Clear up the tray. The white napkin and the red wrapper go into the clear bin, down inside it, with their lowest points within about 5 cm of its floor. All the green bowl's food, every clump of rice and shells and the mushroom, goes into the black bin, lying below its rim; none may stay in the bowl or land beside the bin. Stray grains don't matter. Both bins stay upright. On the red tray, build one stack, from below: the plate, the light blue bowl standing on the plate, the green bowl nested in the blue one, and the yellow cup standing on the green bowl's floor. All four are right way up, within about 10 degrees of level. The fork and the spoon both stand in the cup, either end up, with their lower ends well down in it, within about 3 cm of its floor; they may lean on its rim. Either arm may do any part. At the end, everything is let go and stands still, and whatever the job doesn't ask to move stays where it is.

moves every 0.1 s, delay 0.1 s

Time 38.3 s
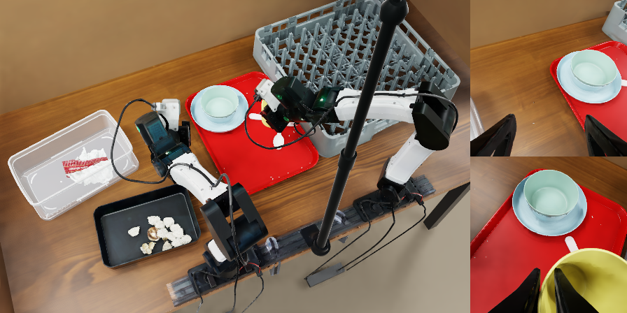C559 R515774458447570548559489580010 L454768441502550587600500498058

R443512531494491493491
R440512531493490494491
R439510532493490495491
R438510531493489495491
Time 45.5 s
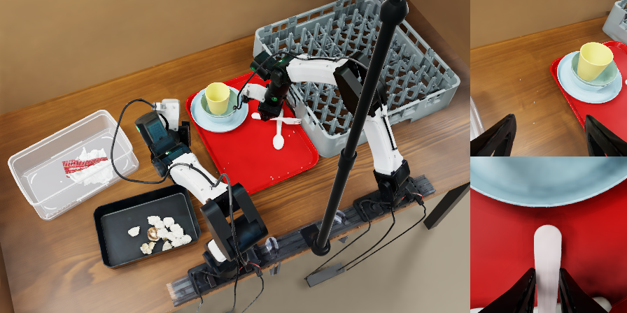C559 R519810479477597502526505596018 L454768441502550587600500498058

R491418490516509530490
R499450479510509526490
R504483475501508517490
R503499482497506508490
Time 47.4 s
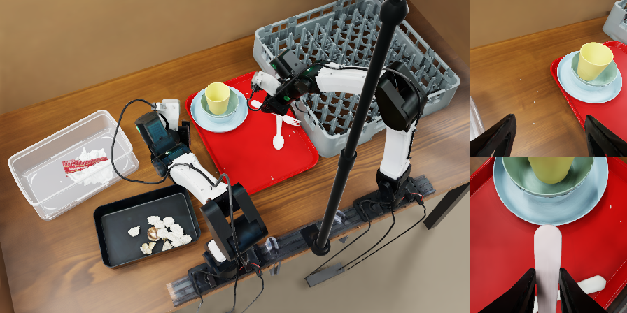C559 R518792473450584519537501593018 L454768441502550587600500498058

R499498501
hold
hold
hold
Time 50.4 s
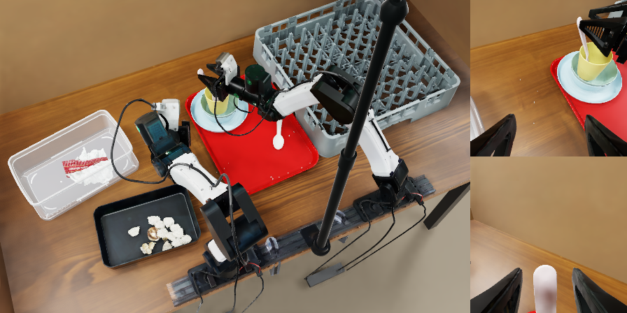C559 R473774494415503553553497585040 L454768441502550587600500498058

R505531499497502495500
R504520500498502497500
R507479497501501501500
R511441493503501505500
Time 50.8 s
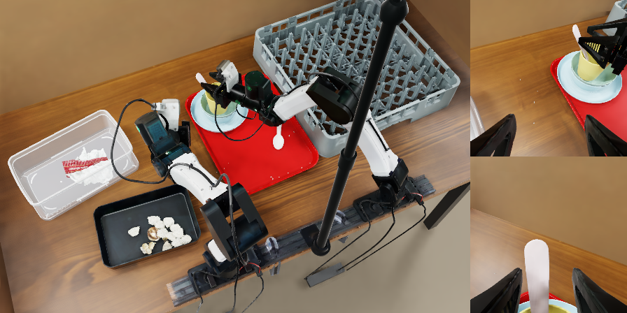C559 R474784493416509554554497584040 L454768441502550587600500498058

R525435486501503504500
R535432482499506504500
R545465482490514498500
R551499484481521493500
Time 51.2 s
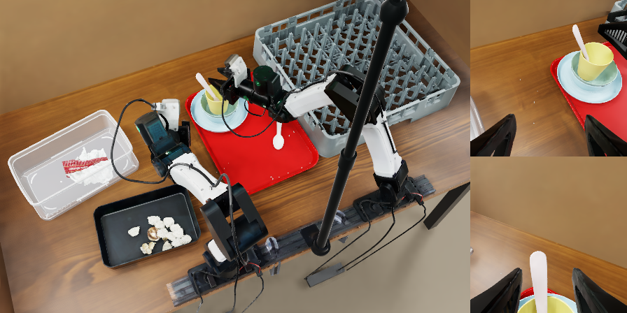C559 R483773489419513557557499582040 L454768441502550587600500498058

R554521487476526489500
R556525491475530489500
R556521495476532490500
R554519496477533490500
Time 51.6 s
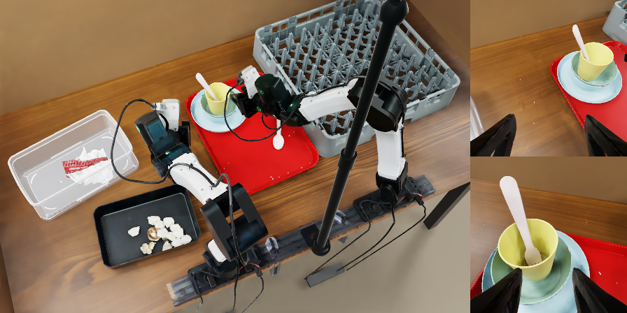C559 R500787481441549565575504566040 L454768441502550587600500498058

R551514496478534491500
R544504498480534493500
R535492501484533497500
R531493502484533498500
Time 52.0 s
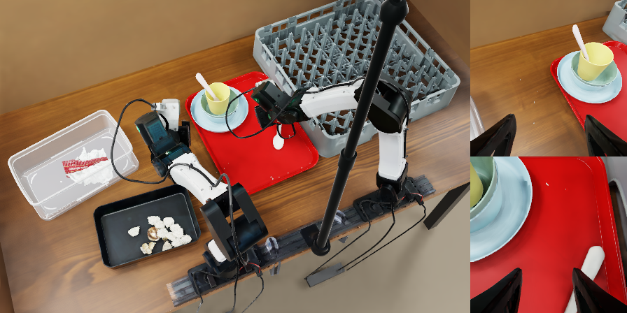C559 R521801475480579558592495538040 L454768441502550587600500498058

R526497504487529498500
R521500506490525499500
R510495509495517503500
R501491510499510505500
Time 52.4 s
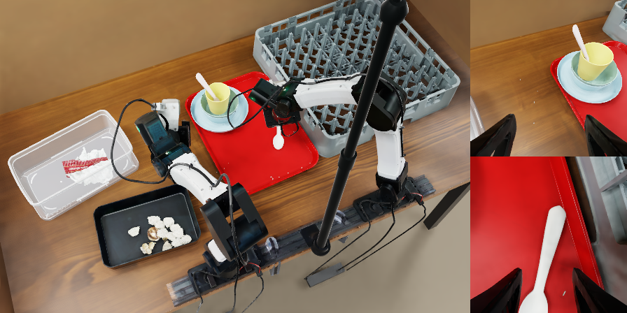C559 R532804472503588546598489514040 L454768441502550587600500498058

R495488510501505505500
R495489508501503504500
R496489508501503504500
R496490508500502503500
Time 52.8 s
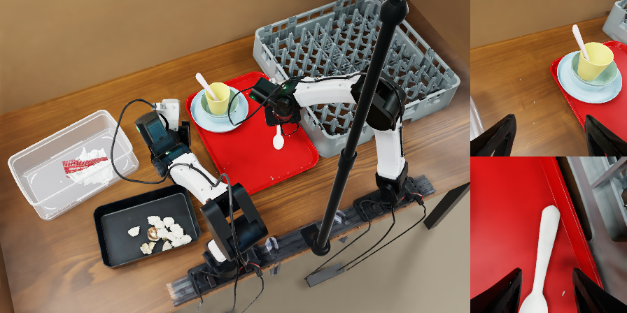C559 R532803473504589546599491509040 L454768441502550587600500498058

R497492507500502503500
R498494505
R500498501
hold
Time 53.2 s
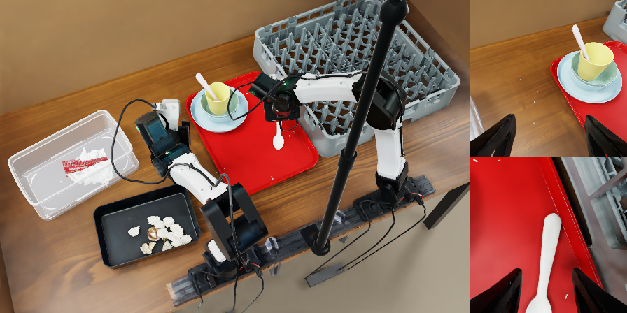C559 R531802474503589546600493507040 L454768441502550587600500498058

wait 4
R500507504
R501515508
R502527510500501499500
R506538508499500497500
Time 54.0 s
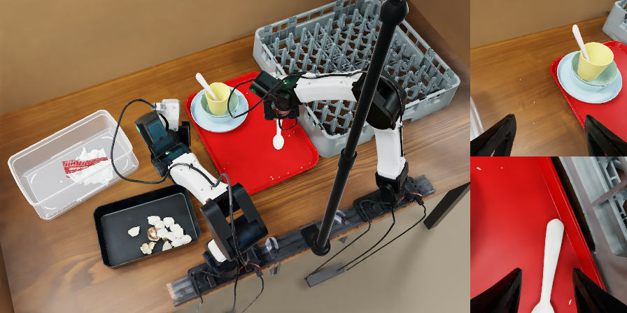C559 R530802477501588547600496505040 L454768441502550587600500498058

R509542502498499496500
R513540496498498495500
R513538491497498494500
R513537490497498494500
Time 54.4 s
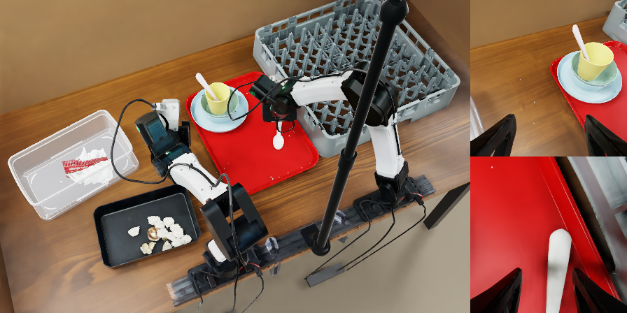C559 R530811480500588548600498503040 L454768441502550587600500498058

R512529491497498495500
R512522491497497495500
R510515492498497496500
R510515492498498495500
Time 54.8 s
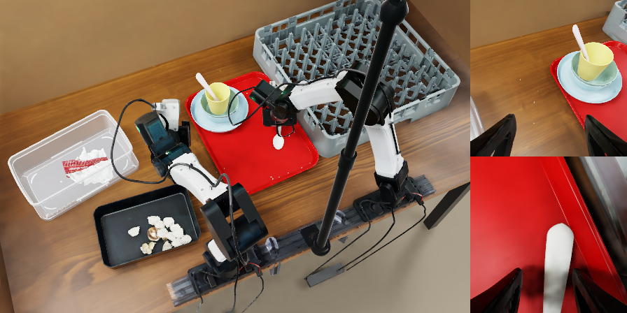C559 R531815480500588548600498504040 L454768441502550587600500498058

R511515491497498495500
R511515492497498495500
R511515492498498495460
R510515492498498495460
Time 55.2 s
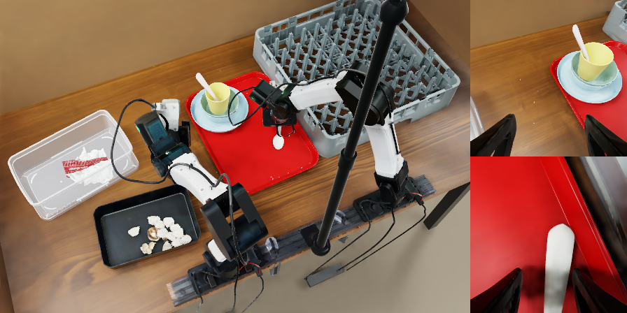C559 R530815480500588548600498504029 L454768441502550587600500498058

R512514491497498494483
R512514491497498494483
R512514491497498494483
R507488495498499496490
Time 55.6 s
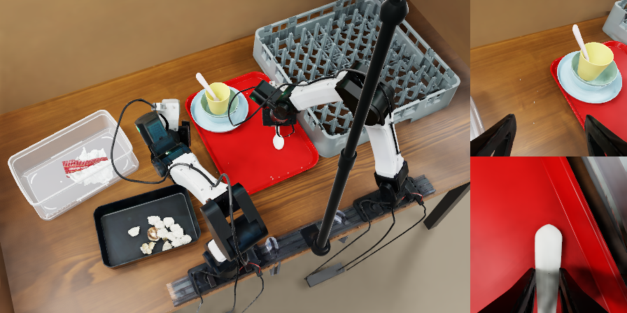C559 R530815480499587549600498504018 L454768441502550587600500498058

R502462499499499498490
R499443501502498501490
R488426508507497508490
R485424504514491512490
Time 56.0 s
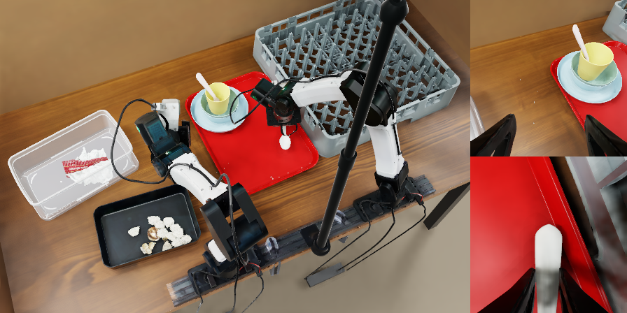C559 R534810477506590544599491505018 L454768441502550587600500498058

R488432496519484513490
R496449487522479510490
R503466476522476504490
R506489477517479498490
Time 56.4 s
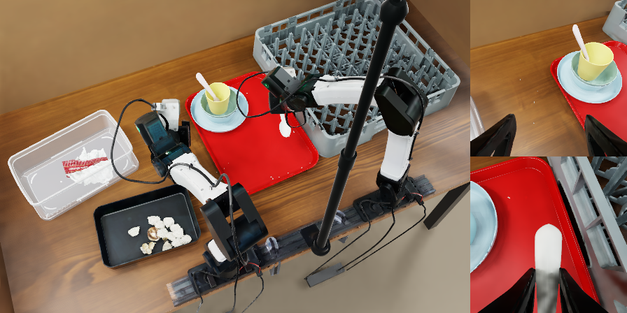C559 R531791477484578560598506519018 L454768441502550587600500498058

R507504481513483494490
R504506489508489494490
R502500493505493495490
R498491497504496499490
